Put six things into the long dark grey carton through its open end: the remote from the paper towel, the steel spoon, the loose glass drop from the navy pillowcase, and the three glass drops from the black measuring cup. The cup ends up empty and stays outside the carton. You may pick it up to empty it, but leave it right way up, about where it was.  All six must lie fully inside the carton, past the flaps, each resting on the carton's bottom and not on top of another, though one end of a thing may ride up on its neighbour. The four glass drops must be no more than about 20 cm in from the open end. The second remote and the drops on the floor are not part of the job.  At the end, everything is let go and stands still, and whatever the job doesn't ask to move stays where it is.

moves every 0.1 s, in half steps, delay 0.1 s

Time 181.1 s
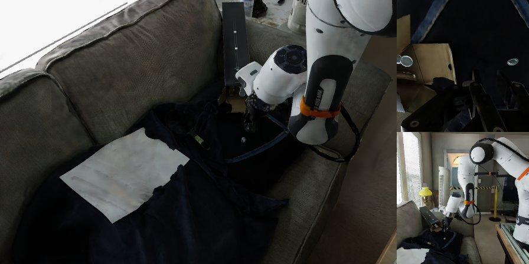C548 R539671414488592538497538408026e563525337

R491526454499418473495
R491528454501418473495
R491530454503424475495
R493532457503430475500e480518498
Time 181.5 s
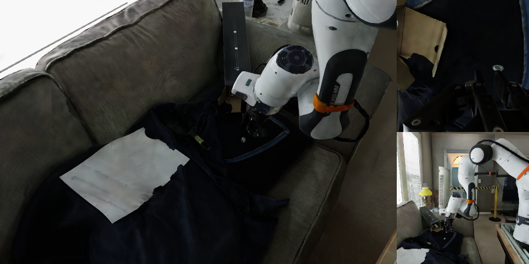C548 R539673410486593534534537414021e566525339

R494530464502446480500e479518496
R493528467500460487500
R499522473499476493500
R499518477497486497500
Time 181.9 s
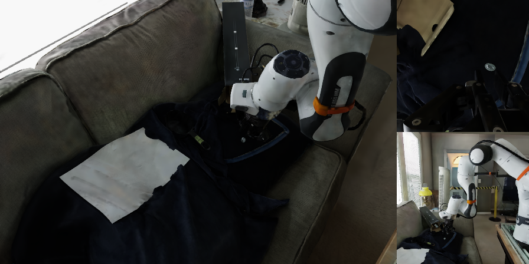C548 R538675408487594533561534428020e564526338

R499516480497494500500
R498514478
R499514480
R498514478
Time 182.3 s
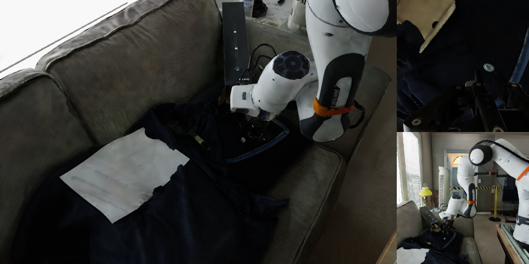C548 R538675407487594533563533430020e563527338

R496514480
R497510484
R500504490
R499500496
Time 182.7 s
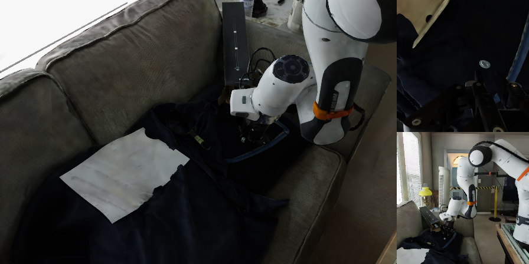C548 R538677405486594531564533430020e562528338

R500496500
R498496501
R498496501
R498496501
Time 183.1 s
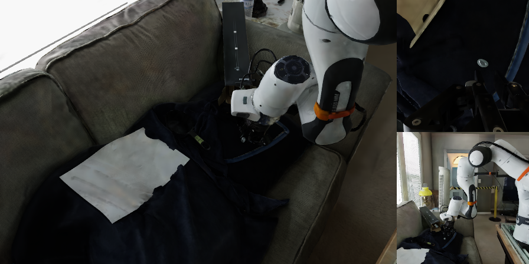C548 R538677405486594531563533429020e562528338

R498496501
R498496501
R498496501
R498496501
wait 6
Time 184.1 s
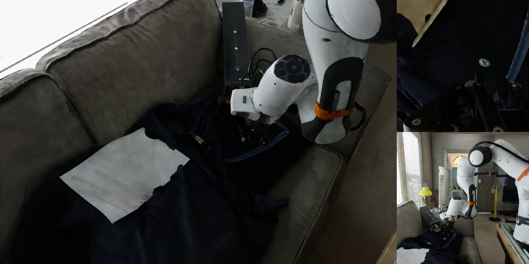C548 R538677405486594531563533429020e562528338

hold
R501506502
R501512502
R501516504
R499522506
R499526508
R498532510
R497536513
R496538514e501532520
R496538514e501532520
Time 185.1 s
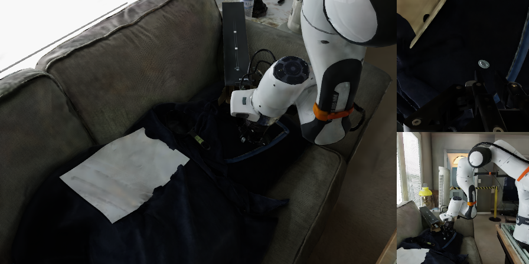C548 R538678405486594531563533430020e562529338

R494538515
R496538514
R497538515
R497532515
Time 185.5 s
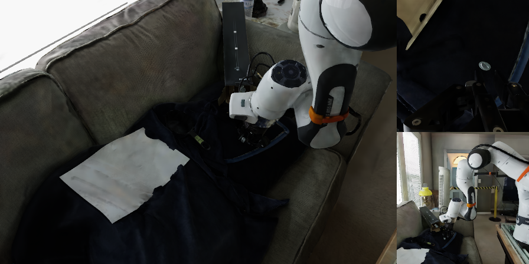C548 R537681406486594531562533429020e561532340

R497528513
R497522513
R498520510
R498520510
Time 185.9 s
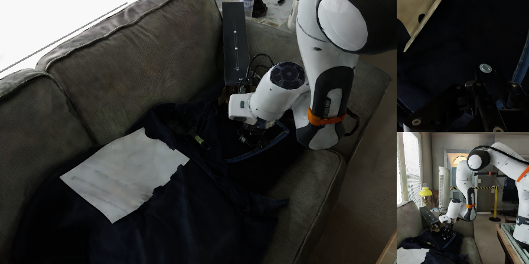C548 R537682407486594531562533429020e561533340

R499520508
R501518507
R501514504
R500508503
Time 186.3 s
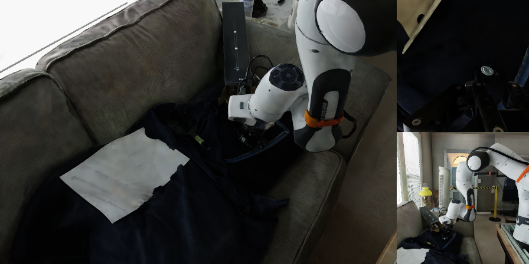C548 R537685407486594531563533429020e561534341

hold
hold
R500496500
R500496500
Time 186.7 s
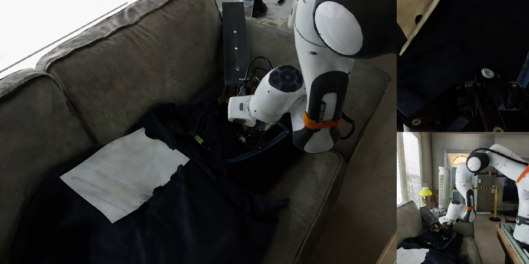C548 R537685408486594532563533429020e561535342

R500496500
R500496500
R500496500
R502496499
R502496499
R502496499
R502496499
R502496499
R502496499
R500496497
R500498497
R502498496
R502500496
R502500496499500498479
R502500496499500498479
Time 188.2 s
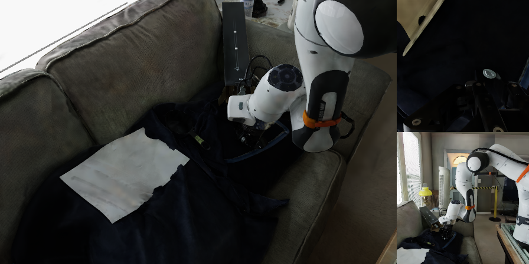C548 R537685408486594532563533429018e561535342

R502500496500500500482
R502498496498500501486
R503498497498500501486e505498503
R502498499498498501486
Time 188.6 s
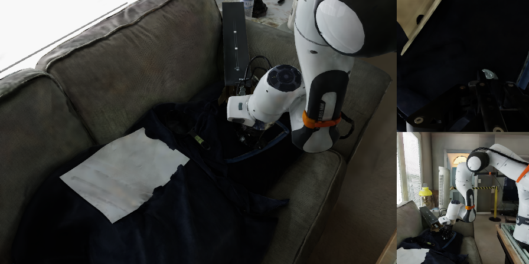C548 R537685408487594531563532429014e562535342

hold
hold
R496502501
R494502499
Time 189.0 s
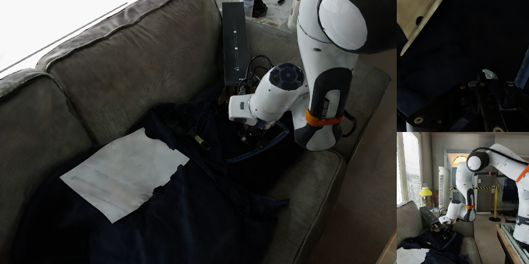C548 R537684408486594531563532430014e563534342

R496502501
R497502503
R498502504
R498502504
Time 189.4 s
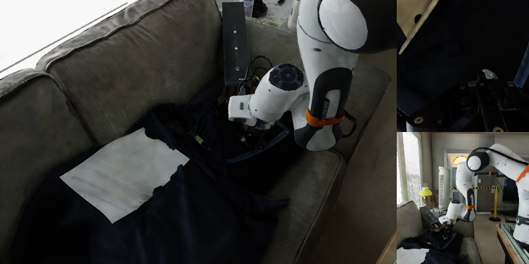C548 R537684407486594531563532429014e563534342

R498502504
R498502504
hold
hold
hold
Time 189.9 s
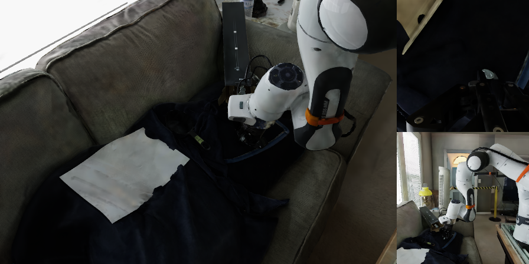C548 R537684408486594531563532430014e563534342

R500504500
R500504500
R500504500
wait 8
R500494497e494494492
R502486496e498488491
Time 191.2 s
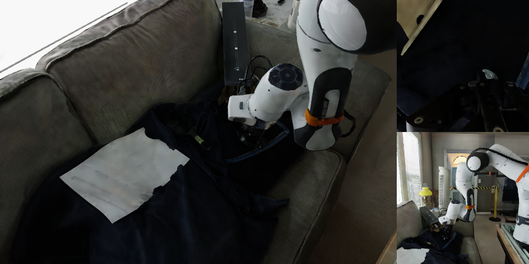C548 R537685408486594531563532430014e563535342

R503470495501504502490
R507452496
R509440498499518506490e522442482
R510432497498530510490
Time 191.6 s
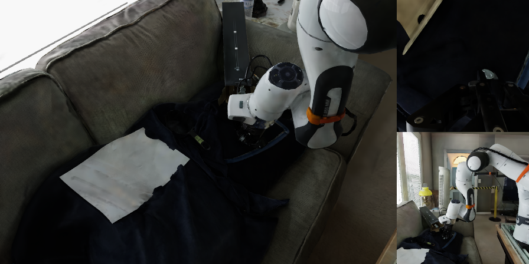C548 R536683408485594531562533428014e563534342

R514438499495550517490
R516448500494564521490
R514458504493576523490
R510466502495582525490
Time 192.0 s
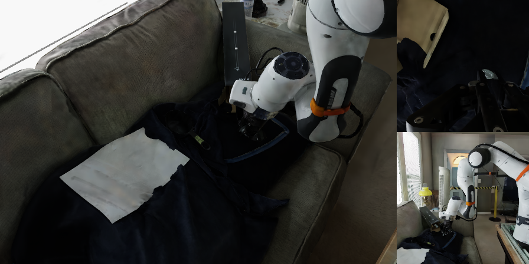C548 R537676411484593534536537414014e565529341

R508470504496584527490
R508470504499584527490
R507468505501584527490
R508466506507584528490
